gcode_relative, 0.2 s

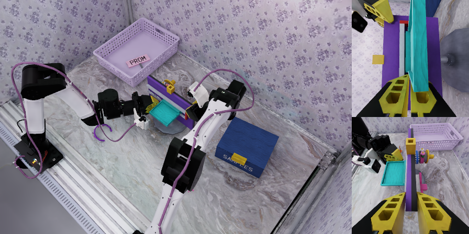R 443 -89 176, -1 78 -62, 100 0 -1, 18. L 400 53 127, 86 -50 -9, -9 2 -100, 0. Camera -68 -481 1057, 42 38 -82, 67 -74 -1

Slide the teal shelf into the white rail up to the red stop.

T1 G91 G1 X0.0 Y0.0 Z0.0 A0.0 B0.0 C0.0 S17.7
T2 G91 G1 X0.0 Y-7.3 Z0.0 A0.0 B0.0 C-0.1 S0.0
